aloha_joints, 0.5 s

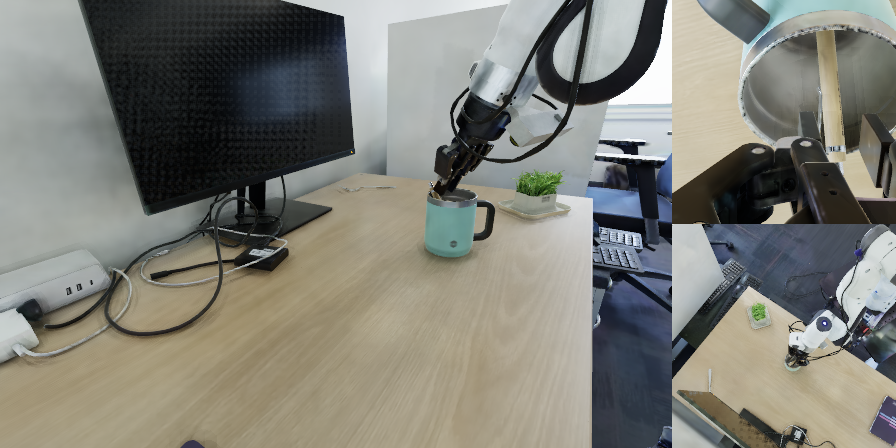R joints 6 22 -2 -139 -14 187 11, 585 65 128, 42 5 -90, -11 99 1, 27. Camera 186 539 302, 80 -46 -38, -52 -85 -5
[0.098, 0.379, -0.035, -2.433, -0.239, 3.264, 0.186, 0.31]

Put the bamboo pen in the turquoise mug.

[-0.088, 0.087, 0.173, -2.553, -0.136, 3.085, 0.089, 0.86]
